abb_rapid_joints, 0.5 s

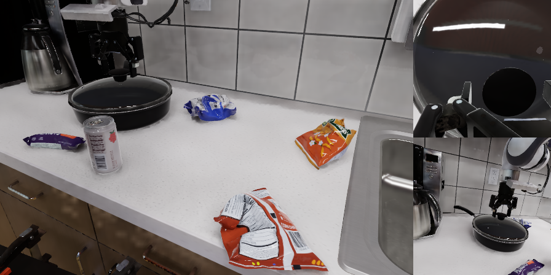R joints 11 23 3 -105 -1 127 13, 614 159 112, -3 -1 -100, 0 100 -1, 84. Camera -10 -328 323, 82 31 -47, 35 -94 -1
MoveAbsJ [11.4,23.3,3.3,-105.1,-1.5,127.1,13.4], vmax, fine, tool0;
g_MoveTo 84.3;

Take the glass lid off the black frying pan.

MoveAbsJ [11.3,22.5,3.3,-106.8,-1.4,129.5,13.3], vmax, fine, tool0;
g_MoveTo 18.1;
